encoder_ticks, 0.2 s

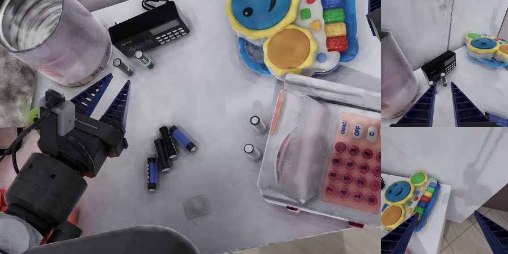R joints -17 -47 -29 -132 -60 91 -82, 436 -326 152, 78 20 -59, 25 -97 0, 103. L joints -76 80 -100 -139 -28 51 -17, 428 95 86, 81 -51 -29, -55 -83 -10, 29. Camera 93 -200 835, 30 24 -92, -16 -94 -30
1850,1512,1716,549,1366,3087,1120,103,1183,2960,913,463,1724,2629,1850,29

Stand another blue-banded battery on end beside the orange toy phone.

1850,1512,1716,549,1366,3087,1120,103,1188,2977,920,463,1711,2599,1854,30
